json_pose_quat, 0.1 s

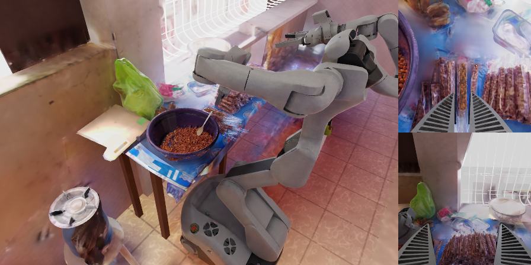R 272 -331 429, 93 -1 -36, 0 -100 1, 119. L 481 -123 121, 34 -17 -92, 7 -98 21, 24. Camera -62 892 916, 41 -63 -66, -84 -55 0
{"right": {"position": [0.272, -0.331, 0.429], "rotation": [0.005, 0.826, 0.002, 0.564], "gripper": 0.119}, "left": {"position": [0.481, -0.123, 0.121], "rotation": [0.096, 0.980, 0.053, 0.168], "gripper": 0.024}}

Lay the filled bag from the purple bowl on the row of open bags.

{"done": true}
